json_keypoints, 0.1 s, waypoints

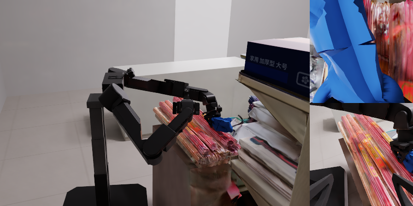R 512 -137 -76, 13 86 -49, 99 -15 -1, 99. L 716 -42 -223, 13 -47 -88, -96 -29 1, 39. Base. Camera 207 -1620 516, 8 94 -34, 100 -9 0
{"right": {"points": [496.1, -240.3, -16.2, 452.8, -128.1, -75.2, 570.4, -146.2, -75.9]}, "left": {"points": [700.7, 14.3, -117.7, 687.7, -50.1, -222.4, 744.4, -33.1, -223.2]}, "base": [0.0, 0.0, 0.000]}

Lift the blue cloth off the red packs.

{"right": {"points": [495.6, -240.8, -17.2, 452.8, -127.7, -74.7, 570.2, -146.6, -76.4]}, "left": {"points": [701.7, 13.5, -106.5, 706.9, -44.6, -211.8, 726.1, -38.8, -212.2]}, "base": [-0.1, 0.1, 0.000]}
